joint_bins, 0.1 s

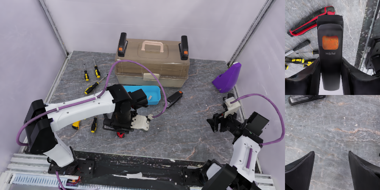R joints -38 55 29 -23 -54 -46, 253 -344 132, 80 40 -44, 47 -88 5, 60. L joints -55 93 78 -76 -1 41, 170 105 147, 0 1 -100, -99 10 0, 29. Camera -127 -19 854, 55 3 -83, 7 -100 1

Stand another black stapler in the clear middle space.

132 122 127 120 126 123 172 126 138 140 126 128 137 0
